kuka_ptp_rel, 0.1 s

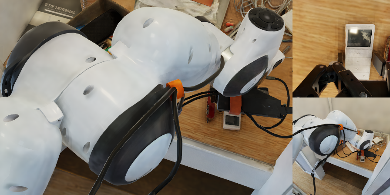R joints -21 49 -1 -91 0 140 -38, 639 -259 13, -1 0 -100, -29 96 0, 55. Camera 85 -266 930, 46 21 -86, 41 -91 0

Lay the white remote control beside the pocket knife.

PTP_REL {A1 0.13, A2 -1.59, A3 -0.01, A4 -0.57, A5 -0.04, A6 -0.86, A7 0.12}
GRIP(57.9)
